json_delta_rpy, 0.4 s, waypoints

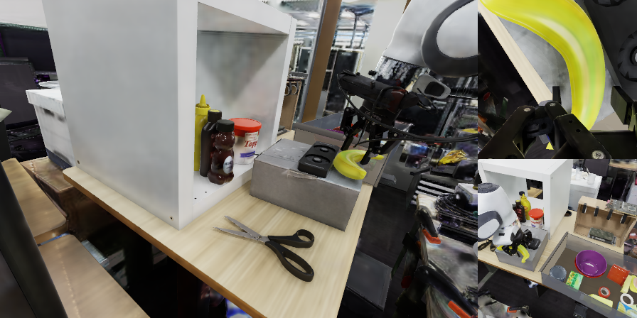R 338 -16 124, 17 -9 -98, 87 -45 19, 55. Camera 310 588 313, 46 -79 -40, -84 -54 10

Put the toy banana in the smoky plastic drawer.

{"arm": {"position": {"x": 2.2, "y": 1.8, "z": -0.2}, "rotation": {"roll": 0.3, "pitch": 0.2, "yaw": 0.4}}}
